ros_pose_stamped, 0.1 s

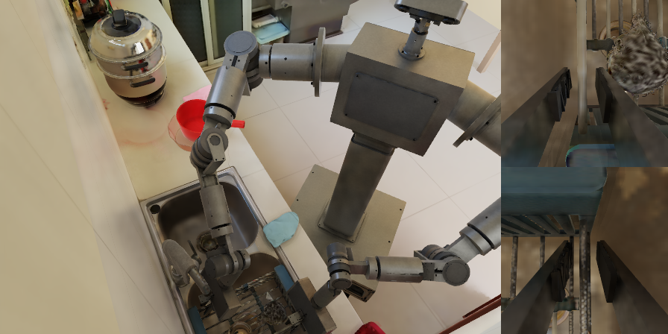R 752 -275 -46, 38 -27 -89, -58 -82 0, 24. L 670 2 -36, 34 -25 -91, -58 -81 0, 24. Base. Camera 993 29 1228, -52 -29 -80, -48 88 0
right_pose: {position: {x: 0.7519, y: -0.2747, z: -0.0459}, orientation: {x: 0.926, y: -0.293, z: 0.228, w: 0.073}}
right_gripper: {position: 0.0237}
left_pose: {position: {x: 0.6698, y: 0.0018, z: -0.0361}, orientation: {x: 0.930, y: -0.299, z: 0.205, w: 0.067}}
left_gripper: {position: 0.0239}
base: {forward: 0.0000, left: 0.0000, turn_left: 0.000}

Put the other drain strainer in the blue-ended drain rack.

right_pose: {position: {x: 0.7495, y: -0.2723, z: -0.0360}, orientation: {x: 0.926, y: -0.293, z: 0.228, w: 0.073}}
left_pose: {position: {x: 0.6684, y: 0.0028, z: -0.0279}, orientation: {x: 0.930, y: -0.299, z: 0.205, w: 0.067}}
base: {forward: 0.0000, left: -0.0001, turn_left: 0.000}
